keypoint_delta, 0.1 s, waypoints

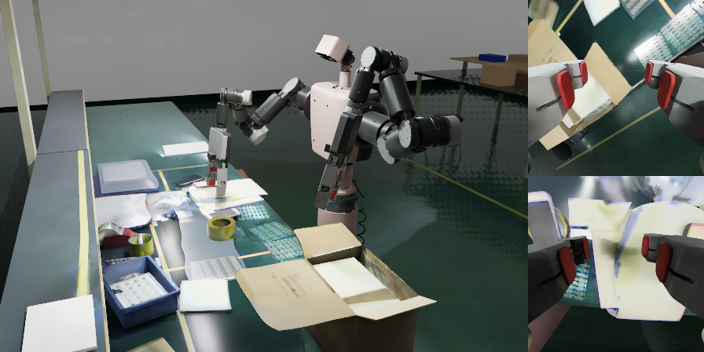R -213 791 1998, -12 99 -5, -44 0 90, 96. L 177 551 1297, -26 96 -10, 36 19 91, 105. Camera 865, 0 34 94, 100 0 0

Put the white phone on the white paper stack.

R509497437516502503504502507 L500500500502501504499500495
